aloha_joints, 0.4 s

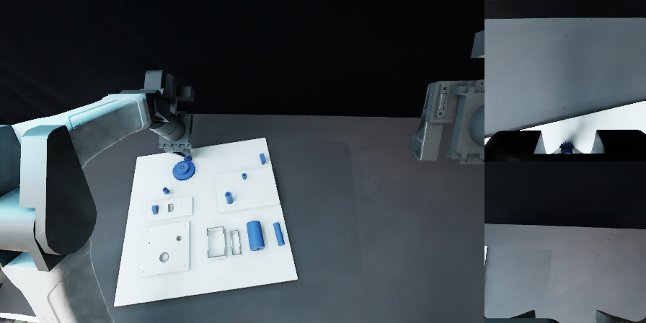R joints 0 73 72 -41 0 0, 342 -253 233, 74 -1 -67, -1 -100 0, 73. L joints -1 123 93 -35 0 1, 470 243 33, 43 -1 -90, -2 -100 0, 12. Camera 90 9 561, 56 12 -82, 7 -99 -9
[-0.015, 2.149, 1.619, -0.604, -0.002, 0.011, 0.17, -0.005, 1.279, 1.258, -0.716, 0.005, -0.002, 0.99]

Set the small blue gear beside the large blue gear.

[-0.016, 2.146, 1.624, -0.614, -0.005, 0.003, 0.38, -0.005, 1.279, 1.258, -0.716, 0.005, -0.002, 0.99]
